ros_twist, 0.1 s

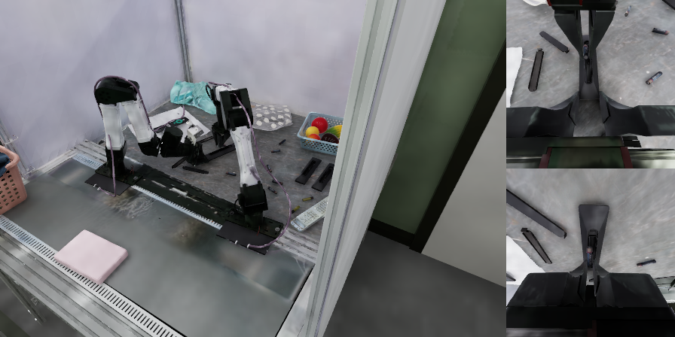R 316 10 47, 7 -1 -100, -46 -89 -2, 9. L 236 48 18, 81 -46 -37, -49 -87 0, 44. Camera -712 -644 902, 70 33 -64, 43 -90 0

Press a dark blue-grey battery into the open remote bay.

right_twist: {linear: {x: 0.000, y: 0.000, z: 0.000}, angular: {x: 0.00, y: 0.00, z: 0.00}}
right_gripper: {position: 0.000}
left_twist: {linear: {x: 0.000, y: 0.000, z: 0.000}, angular: {x: 0.00, y: 0.00, z: 0.00}}
left_gripper: {position: 0.000}
